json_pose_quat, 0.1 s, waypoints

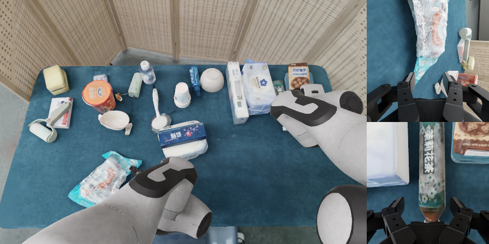R 619 -389 69, 32 5 -95, 13 -99 -1, 74. L 329 171 86, 41 70 -58, 27 51 81, 46. Camera 234 -2 865, 37 3 -93, 10 -100 0
{"right": {"position": [0.619, -0.389, 0.069], "rotation": [0.014, -0.985, -0.064, -0.161], "gripper": 0.074}, "left": {"position": [0.329, 0.171, 0.086], "rotation": [0.124, 0.223, 0.860, 0.441], "gripper": 0.046}}

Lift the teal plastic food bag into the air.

{"right": {"position": [0.639, -0.395, 0.046], "rotation": [0.009, -0.984, -0.060, -0.170]}, "left": {"position": [0.337, 0.180, 0.054], "rotation": [0.113, 0.222, 0.861, 0.444]}}
